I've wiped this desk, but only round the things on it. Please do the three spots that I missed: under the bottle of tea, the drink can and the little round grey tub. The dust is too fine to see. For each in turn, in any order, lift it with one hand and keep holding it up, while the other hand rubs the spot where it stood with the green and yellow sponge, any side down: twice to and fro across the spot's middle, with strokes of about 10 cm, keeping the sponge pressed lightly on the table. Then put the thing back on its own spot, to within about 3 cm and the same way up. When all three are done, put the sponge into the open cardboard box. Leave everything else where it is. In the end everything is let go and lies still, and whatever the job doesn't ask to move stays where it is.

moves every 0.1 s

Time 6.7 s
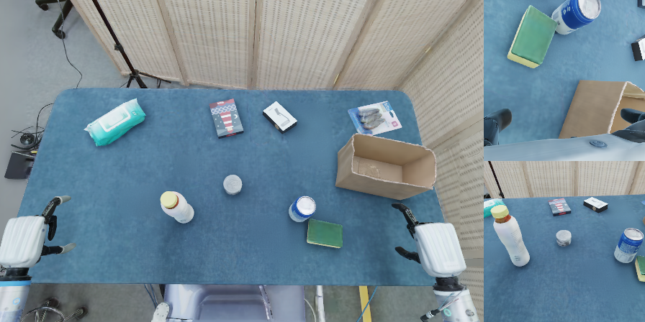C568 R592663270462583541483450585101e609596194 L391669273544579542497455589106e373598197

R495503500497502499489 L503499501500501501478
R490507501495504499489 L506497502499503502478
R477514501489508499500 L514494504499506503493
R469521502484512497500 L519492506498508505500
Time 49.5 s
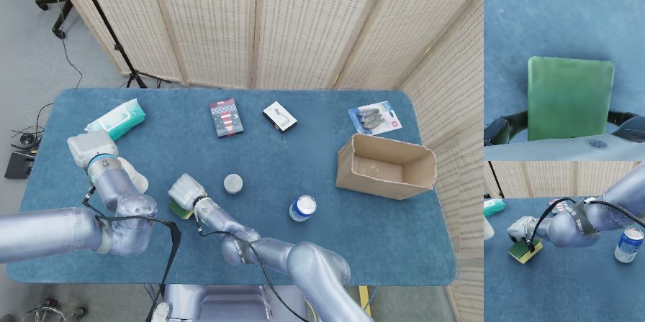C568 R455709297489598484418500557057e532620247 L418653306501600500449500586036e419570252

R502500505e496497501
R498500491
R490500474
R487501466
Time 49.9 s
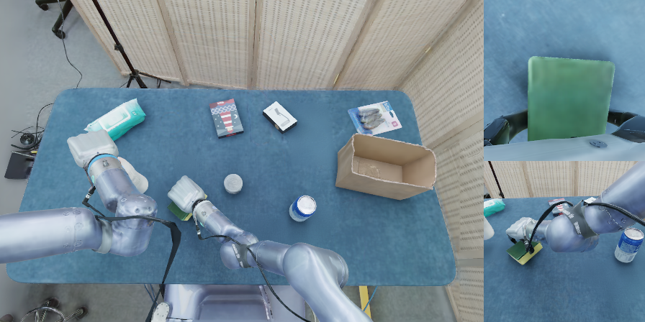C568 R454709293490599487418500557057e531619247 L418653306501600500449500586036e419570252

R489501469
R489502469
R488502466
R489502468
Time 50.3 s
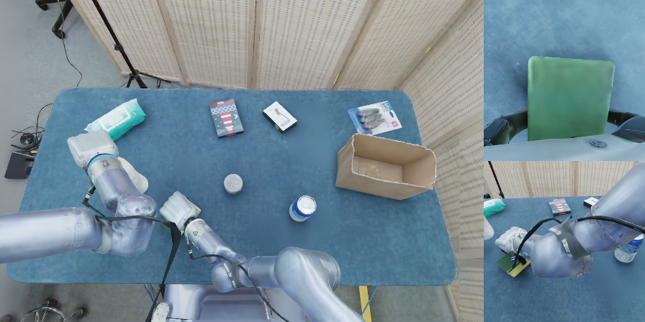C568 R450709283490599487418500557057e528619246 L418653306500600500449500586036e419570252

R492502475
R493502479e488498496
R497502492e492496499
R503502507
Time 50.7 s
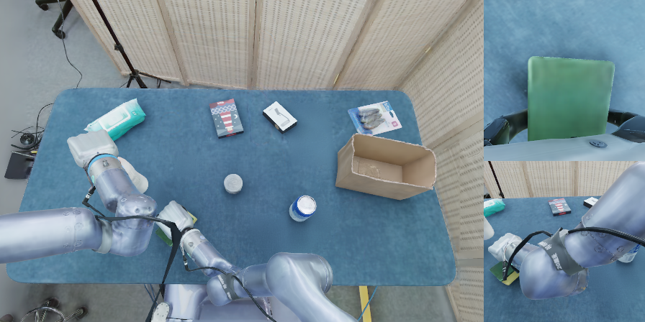C568 R448709276489598485418500557057e525619245 L418653306500600500449500586035e419570252

R510501523
R515500534
R515500532
R512500527
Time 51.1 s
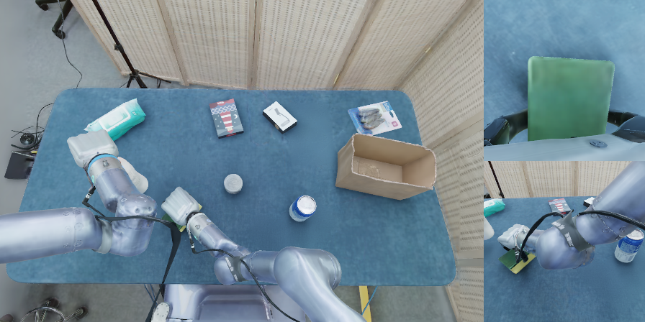C568 R451709287490598485417500556057e528618247 L418653306500600500449500586035e419570252

R509501522
R510500522
R508500517
R506500514
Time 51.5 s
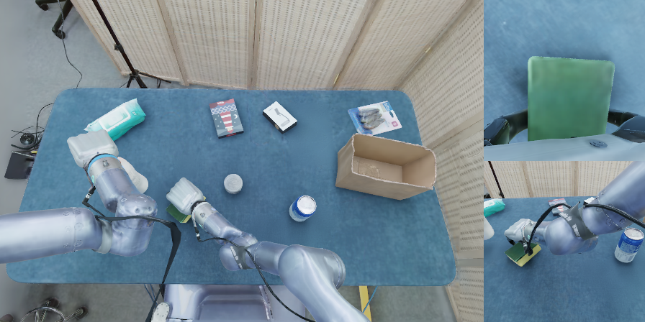C568 R454709294490598485417500556057e529618247 L418653306500600500449500586035e419570252

R505500510
R504500508
R503500507
R504500508
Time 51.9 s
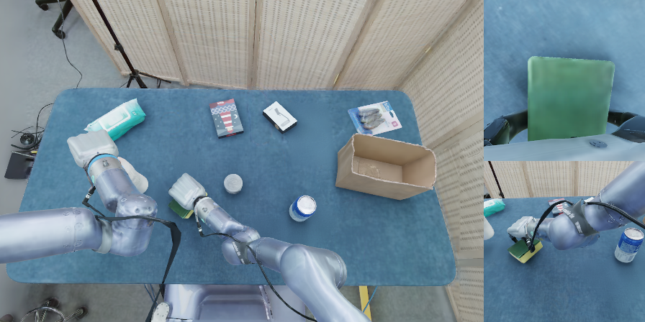C568 R455709297490598485417500556057e530619247 L418653306500600500449500586035e419570252

R503500508
R503500508
R502500506
R501500503
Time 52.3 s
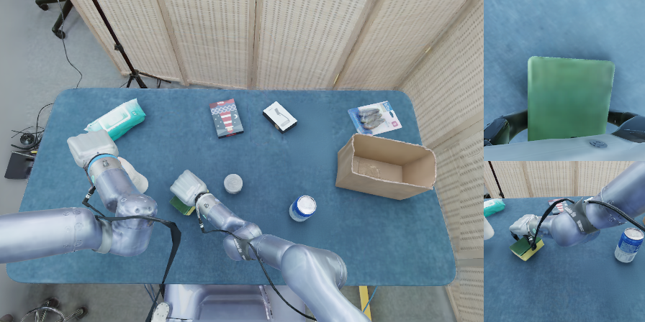C568 R456709299490598485417500556057e530619247 L418653306500600500449500586035e419570252

hold
hold
R501500500
R500500500
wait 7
R503495500
R506489501500501500490
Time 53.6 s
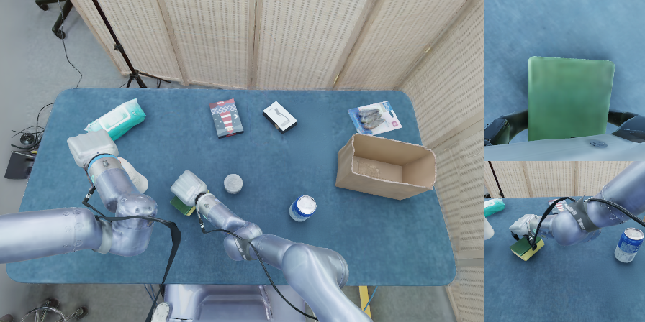C568 R457708299491598485417501556057e532617248 L418653306500600500449500586035e419570252

R514477503500503500490 L505500498
R520466505500504500490 L510500495
R528454508500506500490 L522501488
R534448508500506499490 L531501483
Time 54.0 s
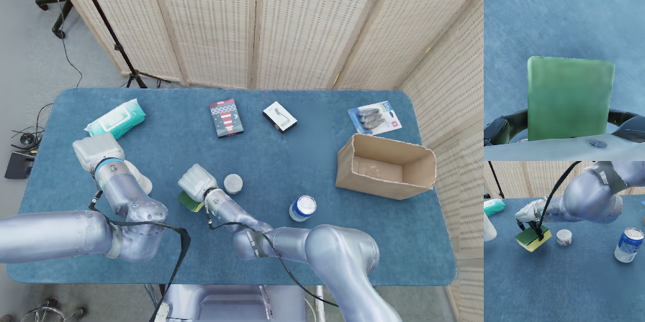C568 R465697300491598485420502560057e537605254 L421652304500600501448500586035e422570253

R542443509500507498490 L539502479
R547441509500508498490 L542502476
R554442511501510498490 L544508474
R558445511501510498490 L544514474
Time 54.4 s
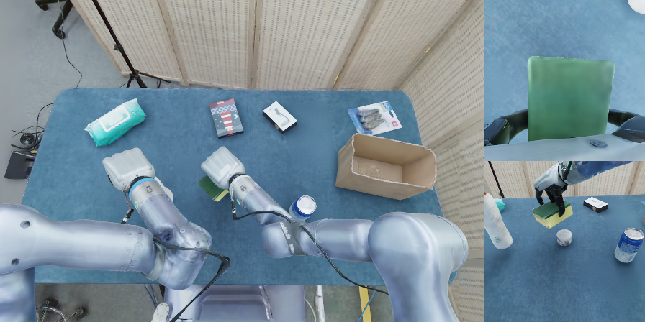C568 R487672303493599485429505570057e551577254 L440655294501600501449500586035e437575256

R564454511500511497490 L538519477
R567461511500511497490 L533522481
R571474510499512497490 L521522487
R573483511499512497490 L512521491e522511497
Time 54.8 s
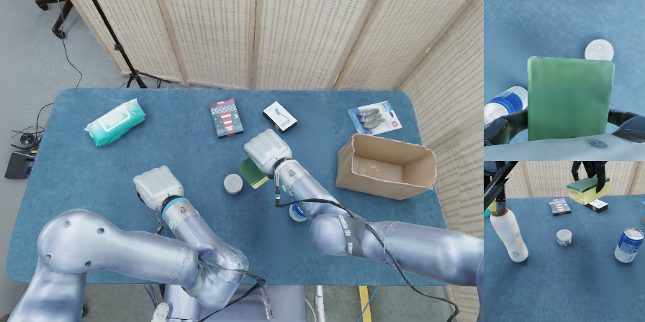C568 R511659307495599486439508579057e563562246 L452662288501600500449500586035e449583256

R575493510499513497490 L504515496e514504497
R575497511500513496490 L501511497
R574500510500512496490 L499506499
R574498511500512497490 L499502499
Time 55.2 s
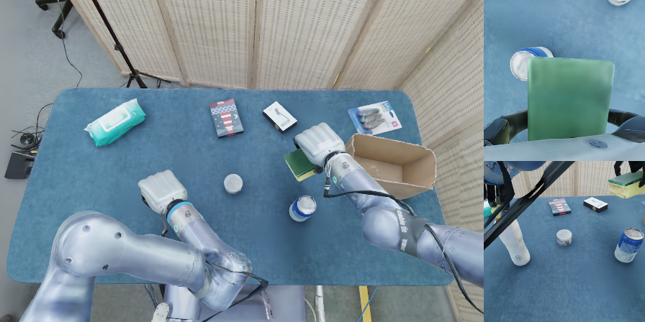C568 R545658312498599485457513589057e576559238 L453666287501600500449500586035e453584255

R573498511499512497490
R570498511500512497490e514499489 Le505494498
R564498510500511497490e511501492 Le506493498
R563499509500509495490
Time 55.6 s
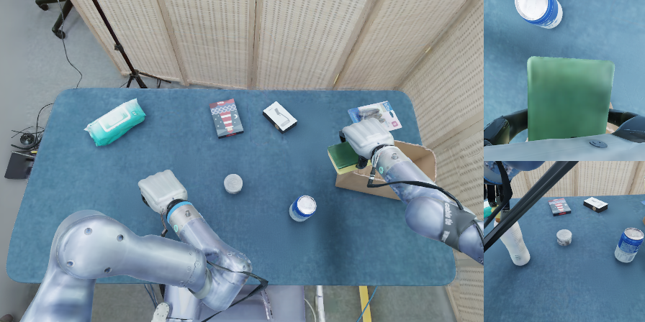C568 R573658316500599484472516595057e582560234 L453666287501600500449500586035e454583255

R557499509500509497490
R551500508500509498490
R543503507500508498490
R538505506500506498490
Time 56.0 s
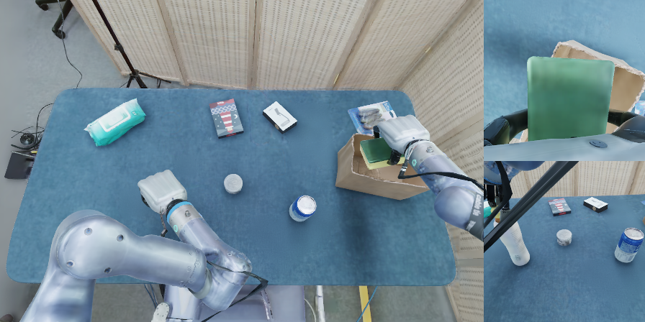C568 R593658318501599483484517597057e586563233 L453666287500600500449500586035e454583255

R530505505500505499490
R525505504500504499490
R515504504
R509502503500502500490 Le504496498
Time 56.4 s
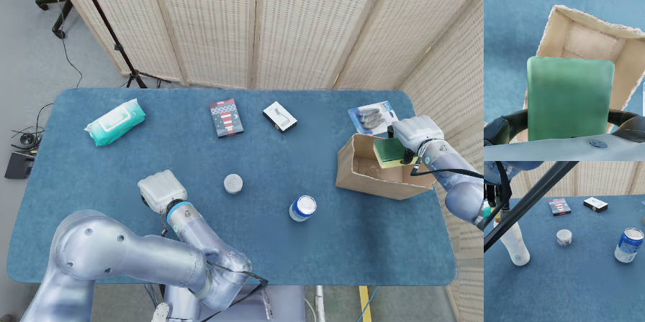C568 R602661320502598482489518598057e589567233 L453666287500600500449500586035e455582255

R504500502 Le504496498
hold
hold
hold
hold
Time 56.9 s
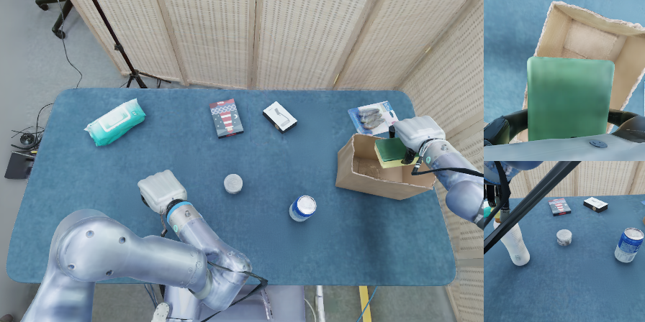C568 R603661320502598482490518598057e589568233 L453666287500600500449500586035e455581254

hold
L500500500500500500540
L500500500500500500540
L500500500500500500533
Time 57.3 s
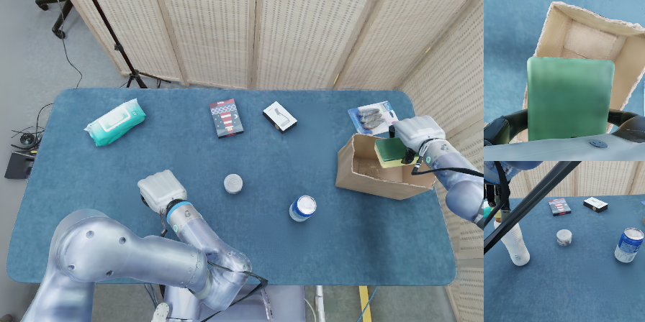C568 R603661320502598482490518598057e589568233 L453666287500600500449500586062e455581254

L501501500500500500513
L501501500500500500507
hold
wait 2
R500502500 L500495500
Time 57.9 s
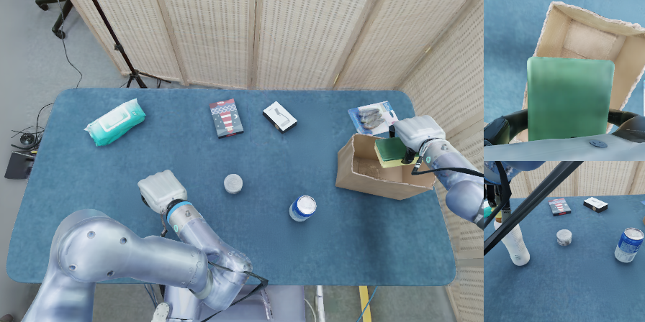C568 R603661320502598482490518598057e589568233 L453666287500600500449500586068e455581254

R500505500 L500489500
R500512499 L496478501
R500517498 L491471502
R500522498 L480467504
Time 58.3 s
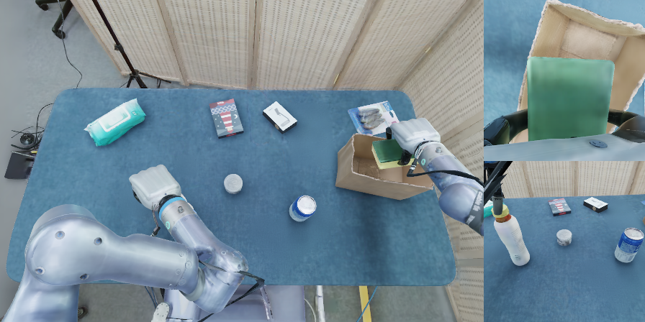C568 R603664320501598483490517598057e589570234 L451659287500600500449500586068e452575254

R500526499 L471467505
R501531498 L460474507
R501533498 L455482509
R501534498 L449491509
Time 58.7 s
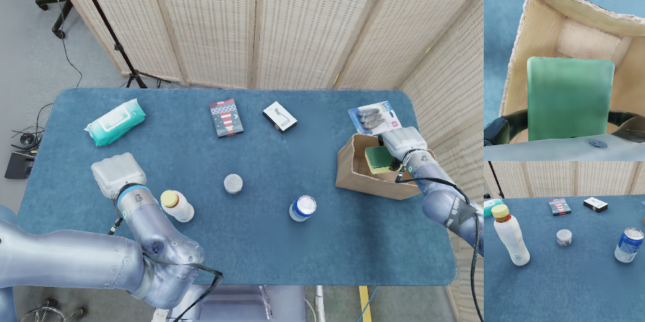C568 R603675320502599483490517598057e590579236 L436648290500600500449500586068e437564253

R500535498 L447497510
R500535498 L448500509
R500534498 L450500509
R500531498 L457500507
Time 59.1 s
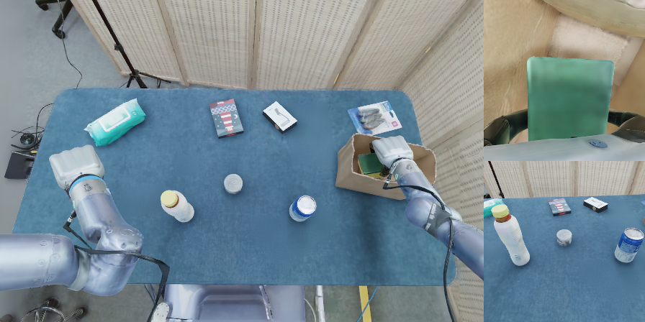C568 R603689320502598483490517598057e591592237 L415647294500600500449500586068e420560248

R500529498 L463499506
R500524498 L476500504
R500521498 L484500503
R500514498 L493500501
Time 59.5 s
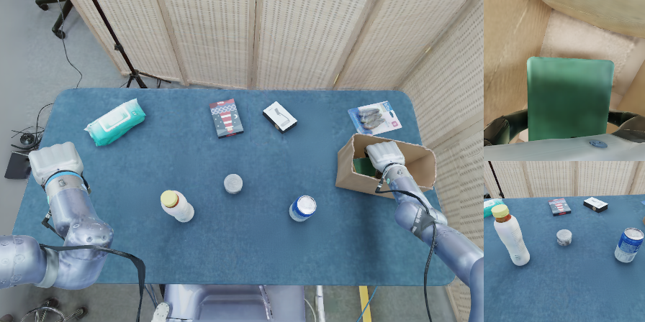C568 R603699321502599483490517598057e590602236 L404648296500600500449500586068e412558244

R500510497 L497499500
R500505498
R500503498
R501502498
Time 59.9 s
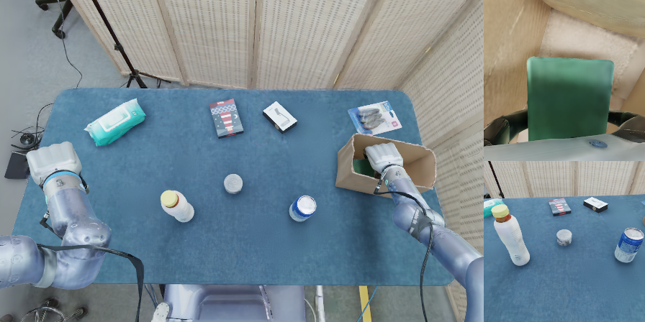C568 R603700320502599483490517598057e590604236 L404647296500600500449500586068e411558244

R500502498
R500502498
R500502498
R500502498
hold
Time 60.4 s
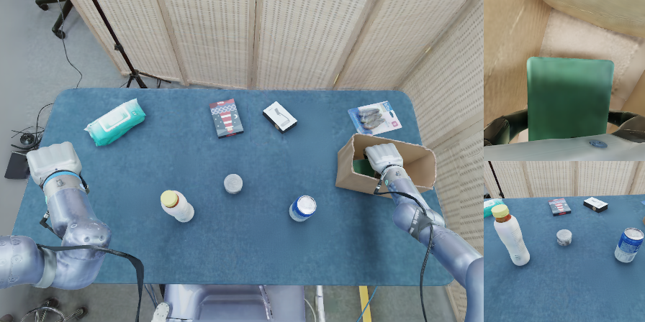C568 R603700320502598483490517598057e590604236 L404647296500600500449500586068e411558244

hold
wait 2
R500500500500500500526
R500500500500500500526
R500500500500500500517
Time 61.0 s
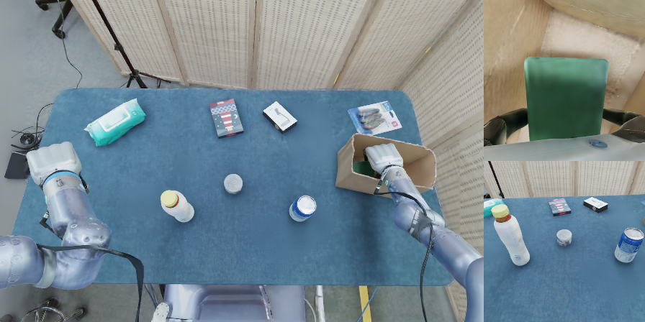C568 R603700320502598483490517598068e590604236 L404647296500600500449500586068e411558244

R500500500500500500506
hold
hold
hold
R500495500
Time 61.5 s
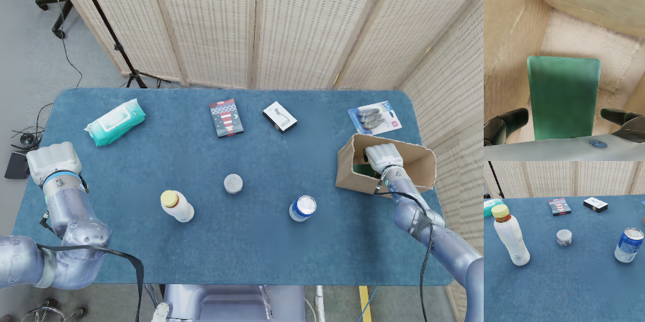C568 R603700320501598482490518598069e590603236 L404647296500600500449500586068e411558244

R500490500
R500477502
R500468503
R501457503
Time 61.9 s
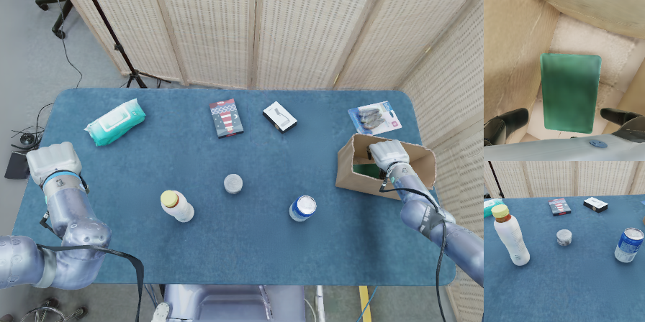C568 R603691319501598482490518598069e591594237 L404647296500600500449500586068e411558244

R501452502
R501448503
R500448502
R500451501
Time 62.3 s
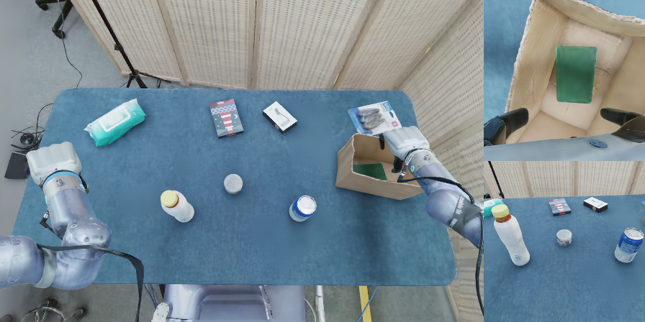C568 R603671320501598482490518598069e590576235 L404647296500600500449500586068e411558244

R500455501
R499465500
R497472499
R488484490
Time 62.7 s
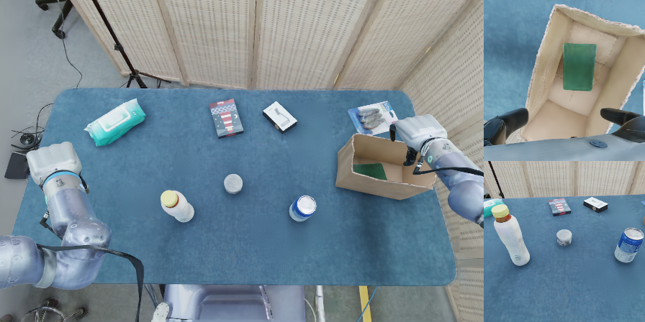C568 R602658319502598482490518598069e588565232 L404647296500600500449500586068e411558244

R481492485
R475498480
R474497479
R479497483
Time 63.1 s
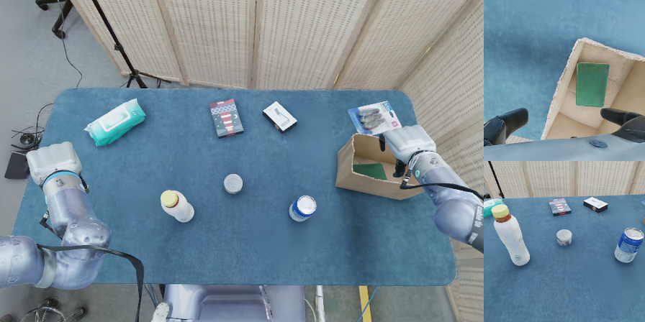C568 R592658310501598482490518598069e583558231 L404647296500600500449500586068e411558244

R486497489
R494498496
R498498500
R500498501
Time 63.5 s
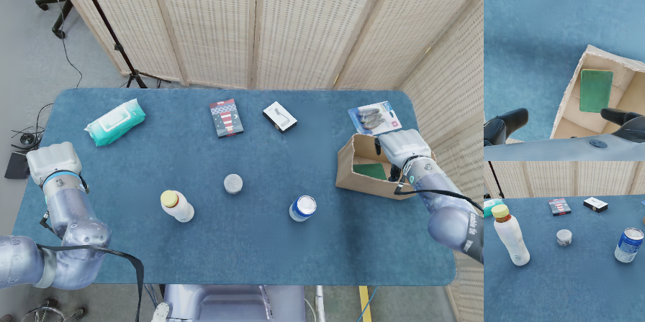C568 R590657308501598482490518598069e582556231 L404647296500600500449500586068e411558244

hold
hold
hold
hold
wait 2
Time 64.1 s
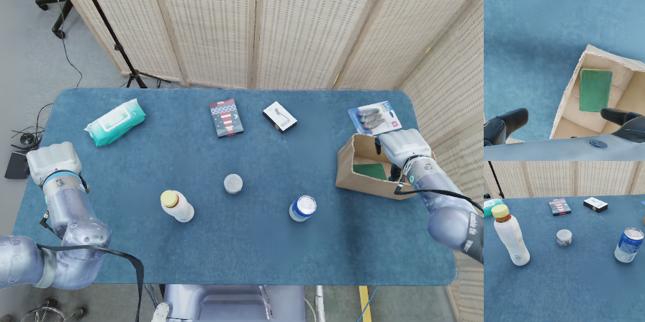C568 R590657309501598482490518598069e582556231 L404647296500600500449500586069e411558244

hold
hold
hold
hold
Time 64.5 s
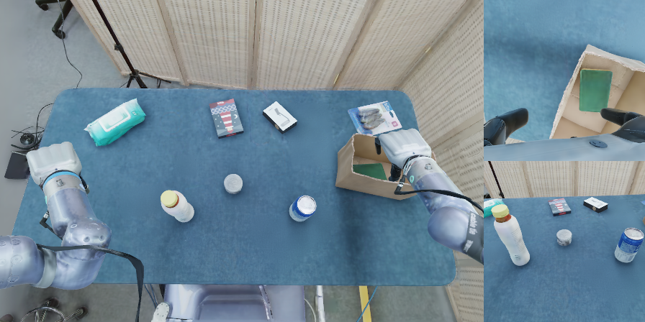C568 R590657309501598483490518598069e582556231 L404647296500600500449500586069e411558244

hold
hold
hold
hold
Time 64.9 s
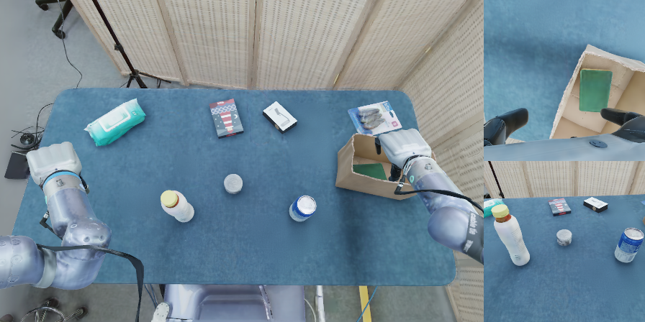C568 R590657309501598483490518598069e582556231 L404647296500600500449500586069e411558244

done
